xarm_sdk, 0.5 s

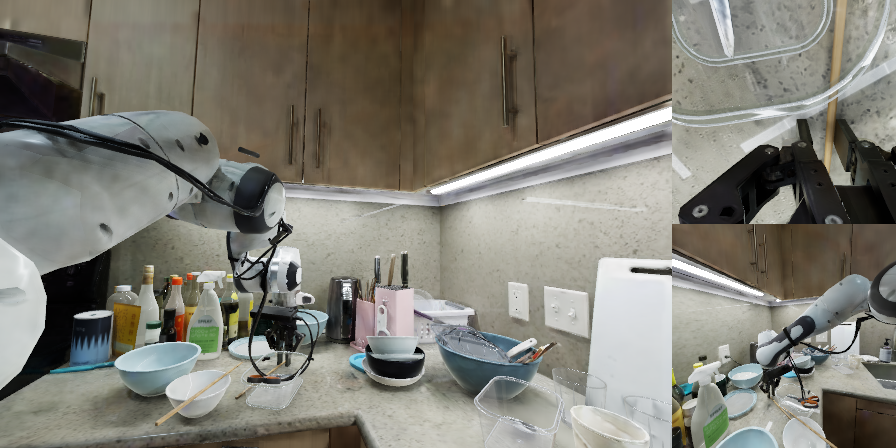R 729 165 14, -1 -2 -100, -2 100 -2, 24. Camera -23 -292 374, 93 37 8, 37 -93 3
arm.set_servo_cartesian([728.8, 165.5, 14.5, -179.0, -0.3, -178.8])
arm.set_gripper_position(233)

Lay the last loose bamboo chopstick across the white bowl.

arm.set_servo_cartesian([732.6, 172.7, 21.0, -180.4, -0.2, -179.1])
arm.set_gripper_position(229)
